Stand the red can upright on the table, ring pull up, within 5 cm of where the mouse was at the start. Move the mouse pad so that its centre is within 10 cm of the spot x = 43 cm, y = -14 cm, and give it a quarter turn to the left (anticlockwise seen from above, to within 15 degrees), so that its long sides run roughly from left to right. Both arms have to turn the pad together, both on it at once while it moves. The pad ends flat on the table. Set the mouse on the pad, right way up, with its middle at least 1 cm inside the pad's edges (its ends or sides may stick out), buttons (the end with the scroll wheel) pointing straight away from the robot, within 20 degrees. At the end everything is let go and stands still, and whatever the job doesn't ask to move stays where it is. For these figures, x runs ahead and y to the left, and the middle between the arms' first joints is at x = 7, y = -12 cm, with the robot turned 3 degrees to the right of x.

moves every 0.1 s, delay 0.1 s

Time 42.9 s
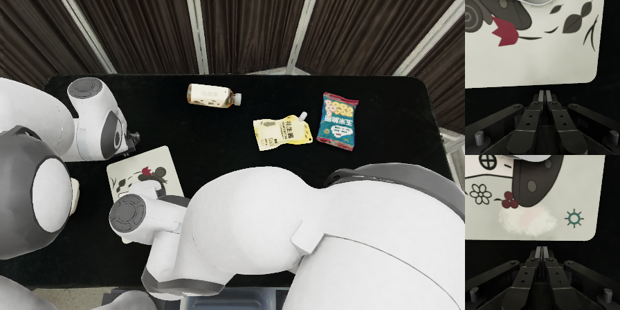C569 R454708270500600500593500537002e529562245 L414709334490599496407489465001e435561261

R500510500 L500506500
R500510500 L500506501
R500511500 L501506501
R499511500 L501507501
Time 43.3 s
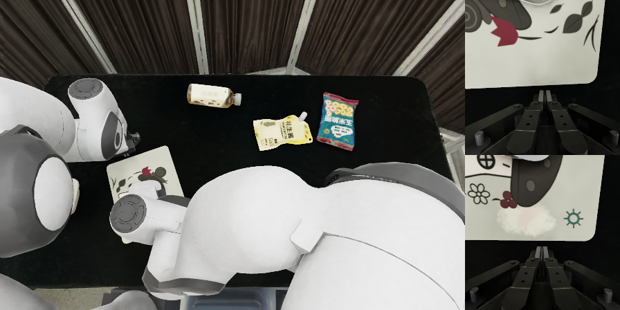C569 R455709270500600500593500537002e529562246 L414709333490599496407489465001e435561261

R498510500 L501507501
R498509499 L501507501
R498508499 L501507501
R498508500 L501507501
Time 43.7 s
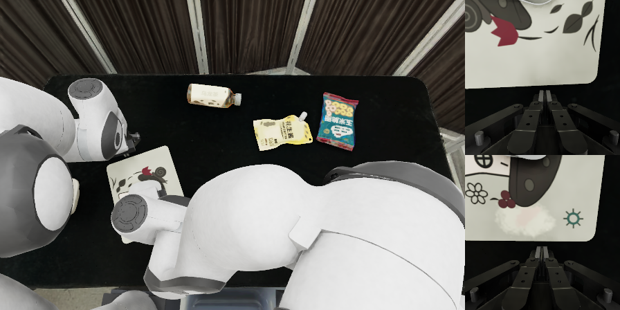C569 R455710270500600500593500537002e529562246 L414709333490599496407489465001e435561261

R498507500 L501507501
R498507499 L501507501
R497505499 L501507501
R497505499 L501507501
R497505499 L502504497
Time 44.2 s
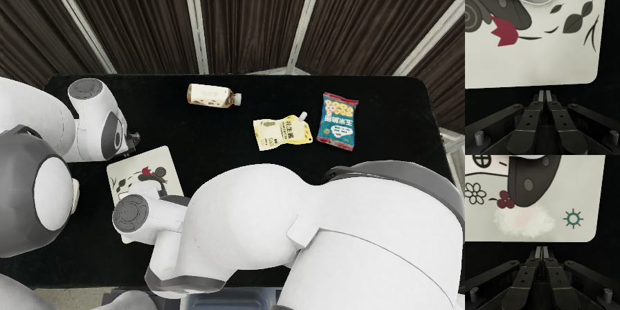C569 R455710270500600500593500536002e529563246 L414709333490599496407489465001e435561261

R497504499 L503501494
R497504499 L504501491
R497504499 L505500488
R497504499 L506500486
R497504499 L507500484
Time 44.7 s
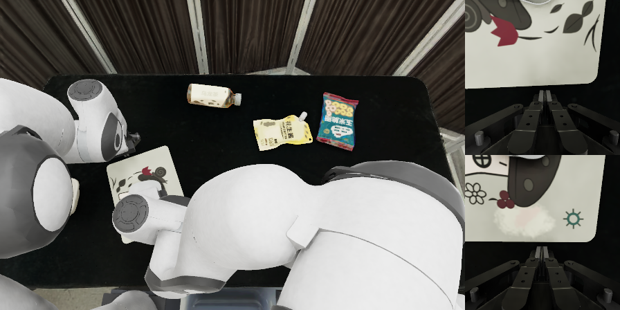C569 R455710270500600500593500536002e528563246 L414709333490599497407490465001e435561261

R497504499 L508500481
R497504499 L508500480
R497504500 L509501478
R497504501 L509501478
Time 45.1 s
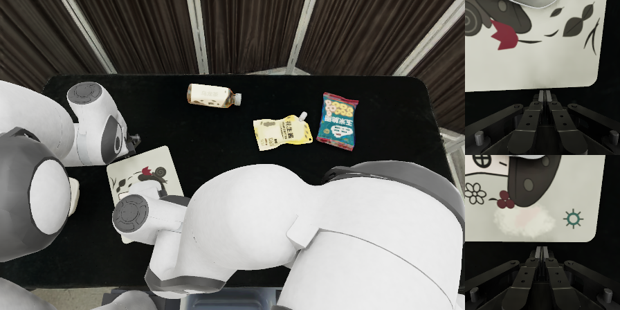C569 R455710270500600500593500536002e528563246 L415709332490600498407490465001e435560260

R496504502 L510503477
R496504503 L510504476
R495504504 L510504476497499500499
R495504505 L510506475497499500499
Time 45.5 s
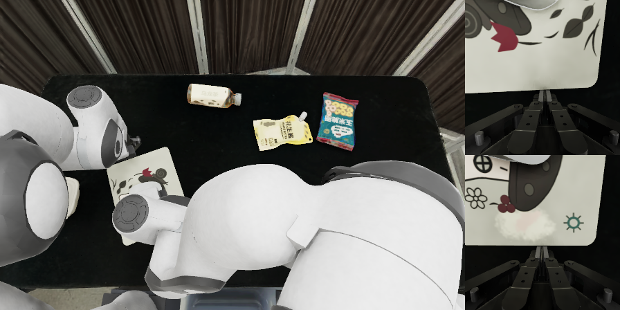C569 R455710270500600500593500536002e528563246 L415709331491600499407491465001e435560259

R494504507 L511507473496499500499
R494504508 L511508473496499500499
R494504508 L511508473495499500499
R494504507 L511508473495499500499
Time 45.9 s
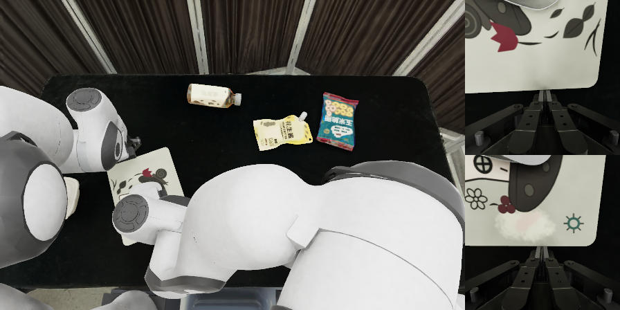C569 R455710270500600500593500536002e528563246 L415709331491600501407492465001e435559259

R494504508 L511508473494499500499
R494504508 L511508473494499500499
R494504508 L511508473494499500499
R494504508 L511508473494499500499
R494504508 L511508473494499500499
R494504507 L511508473494499500499
R491501511501501502498 L510508477492499500499
R487499514502501504498 L509508481489499499499
R487494514502501504498 L509503481489499499499
R487490515502501504498 L509499481490499500499
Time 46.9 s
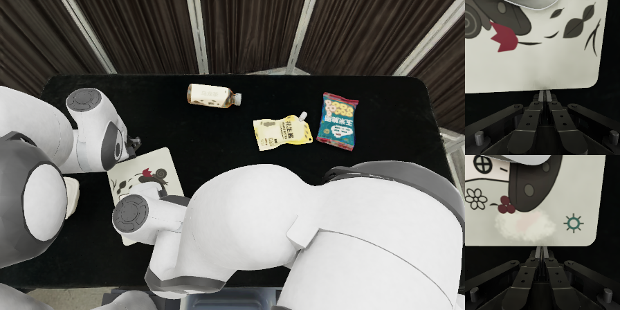C569 R455710270500600500593500536002e528563246 L415709330491600500407491465001e435559259

R487483515502501504498 L509494482491499500499
R487476515502501504498 L509490482492499500499
R493476517502498504498 L510491480493497500499
R499477519503495504498 L511491479494494500499
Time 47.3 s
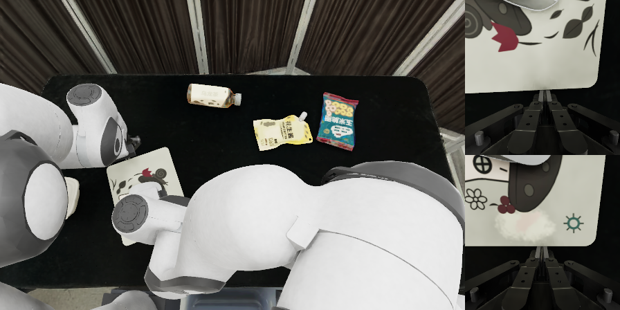C569 R455710270500600500593500536002e529562246 L415709331491600498407491465001e435560259

R513479524503489503498 L513493475494489500499
R523481527503485503498 L515494471494484500499
R532482531503481503498 L518494467494481500499
R537482533503478504498 L520494464494478500499
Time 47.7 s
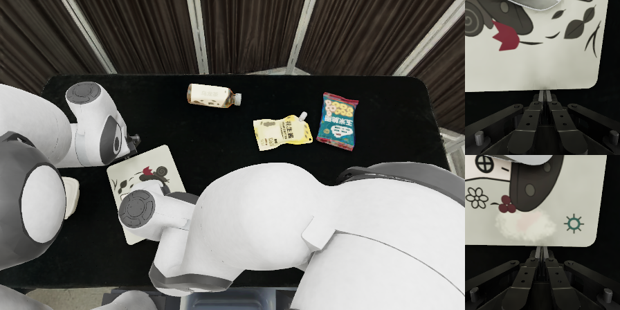C569 R460708273500600500590500544002e532561246 L415708330491600497411490456001e435559258

R525483527503483504498 L520494466494483499499
R524483527503482504498 L522493465495482499499
R524483527503480504498 L523493465495480499499
R528483529504477504498 L526492462496477499499
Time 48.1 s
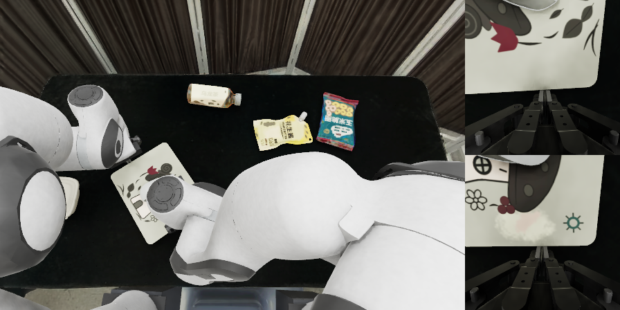C569 R471708279500600500581500559002e538559246 L417708327491599495419490442001e436558257

R532484533504476503498 L528492461496476499499
R532485534504476503498 L531492460496476498499
R530486534504475503498 L532492461497476498499
R527487533503475503498 L534492461497476498499
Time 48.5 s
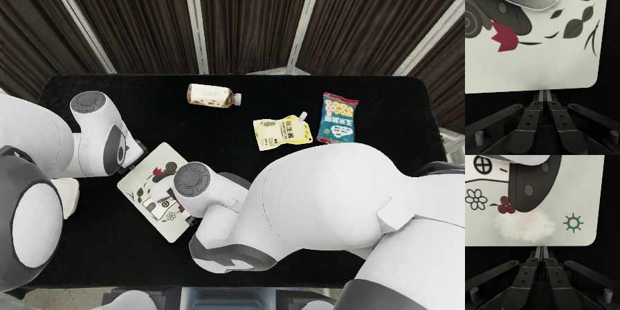C569 R484708286500600500566500575002e544557246 L420708321493599493434490425001e437557254

R526488533503474503498 L535491462498476499499
R524490532503474503498 L537491463498475499499
R522491532503474502498 L538491464499475499499
R520492530503474502498 L539491465500476499499
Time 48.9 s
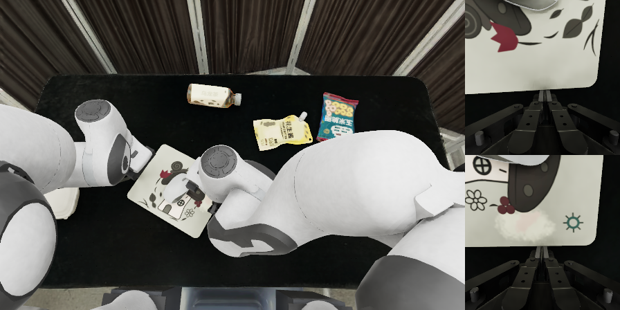C569 R496708295500600500548500588002e550557247 L426708314495599491453489412001e438555250

R517493530502474502498 L540491467500476499499
R515494530501474502498 L540491468501476499499
R513495531500474502498 L541491470501476498499
R511498530499474502498 L543491471502475498499
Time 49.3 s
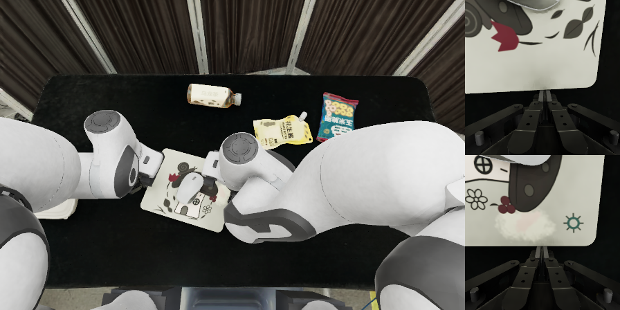C569 R506707303500600501526499597002e555557248 L434708306497599489475489404001e438553246

R511500529498474501498 L545491472502475498499
R509501527498474501498 L547491474502476499499
R506502524497475501498 L546491477502478499499
R500502518497480501498 L539491483502482499499
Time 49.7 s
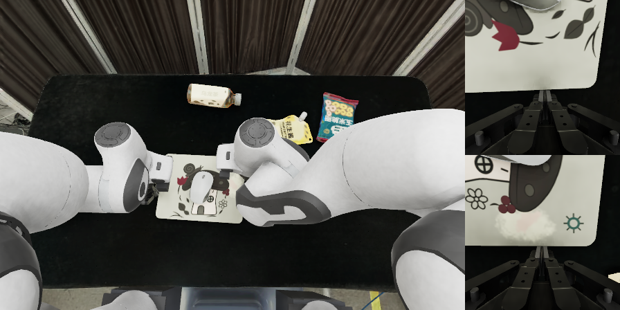C569 R514707311500600502503498600002e560559251 L443708299499599489498489401001e439551242

R496501513497483501498 L535491487503485498499
R492501510497485502498 L531490490503487498499
R491500507497486502498 L529490492503488498499
R491500505497488501498 L528490494503490499499
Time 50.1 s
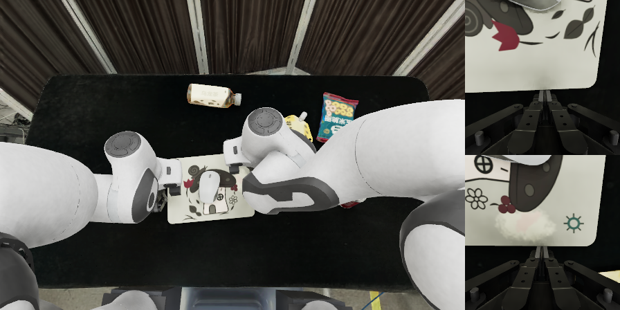C569 R518708317500600501489499599002e563560254 L449708294501599489512489401001e440551239

R489500502497490501498 L525490497503493499499
R489501500497491501498 L524490499503494499499
R489500499497492501498 L523490500503494498499
R489500499497492501498 L524490500503493498499
